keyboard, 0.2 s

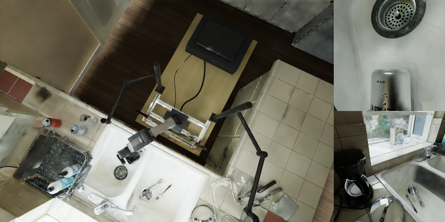R -254 1404 -172, -9 81 -58, -65 39 65, 54. Camera 1233, 0 99 15, 100 0 0

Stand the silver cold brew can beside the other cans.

> r10 s1 x6
